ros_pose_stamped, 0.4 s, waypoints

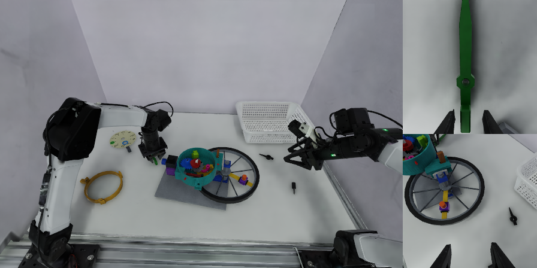R 256 -281 210, 42 61 -67, 82 -57 0, 44. L 379 204 29, 9 3 -100, 53 -84 2, 25. Camera -174 11 666, 75 0 -66, 2 -100 2
right_pose: {position: {x: 0.2558, y: -0.2814, z: 0.2105}, orientation: {x: -0.808, y: -0.426, z: -0.362, w: 0.188}}
right_gripper: {position: 0.0436}
left_pose: {position: {x: 0.3785, y: 0.2037, z: 0.0288}, orientation: {x: -0.959, y: -0.278, z: -0.049, w: 0.003}}
left_gripper: {position: 0.0246}

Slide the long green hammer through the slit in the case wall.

right_pose: {position: {x: 0.2555, y: -0.2816, z: 0.2109}, orientation: {x: -0.807, y: -0.427, z: -0.361, w: 0.190}}
right_gripper: {position: 0.0427}
left_pose: {position: {x: 0.3772, y: 0.2088, z: 0.0149}, orientation: {x: -0.961, y: -0.274, z: -0.047, w: 0.002}}
left_gripper: {position: 0.0241}
